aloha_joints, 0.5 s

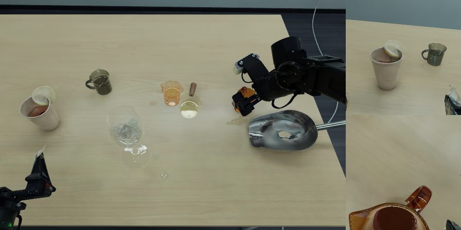R joints 7 115 84 -30 -13 -25, 476 -208 54, 40 28 -87, 58 -82 0, 87. L joints 2 3 1 -4 -2 -4, 248 322 152, 99 9 -14, 10 -99 7, 88. Camera 75 11 600, 53 -1 -85, -1 -100 0
[0.033, 0.047, 0.021, -0.071, -0.041, -0.077, 1.00, 0.125, 2.012, 1.461, -0.527, -0.236, -0.438, 0.99]

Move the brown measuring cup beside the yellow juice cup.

[0.033, 0.047, 0.021, -0.071, -0.041, -0.077, 1.00, 0.125, 2.016, 1.457, -0.521, -0.232, -0.434, 0.92]
